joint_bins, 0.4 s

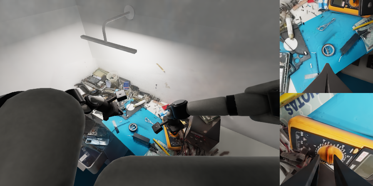R joints -51 30 -89 -93 -18 44 -63, 387 -120 53, -14 -19 -97, 93 32 -19, 23. L joints -13 78 -34 -130 26 25 -36, 422 156 174, 19 -58 -79, -95 -31 0, 0. Torso joints 720. Base. Camera 65 61 680, 70 0 -71, 1 -100 0

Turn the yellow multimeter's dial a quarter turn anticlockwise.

130 127 128 131 128 128 129 69 128 128 128 128 128 128 128 0 128 128 128 128
